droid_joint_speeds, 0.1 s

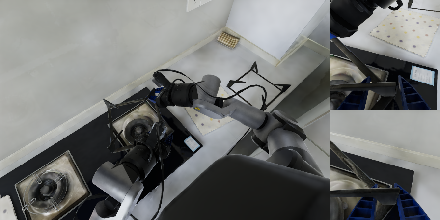R joints -20 -51 8 -115 137 -55 103, 526 -227 96, 78 29 -55, 35 -94 0, 27. L joints -38 22 -39 -121 -139 -65 -88, 339 -153 109, 29 -80 -52, -94 -34 -1, 43. Camera 138 11 741, 39 -32 -87, -63 -77 0

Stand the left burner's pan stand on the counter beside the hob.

[0.02, 0.00, 0.00, -0.01, 0.01, 0.01, 0.00, 1.00, 0.00, 0.00, 0.00, -0.01, -0.01, -0.02, -0.01, 0.55]
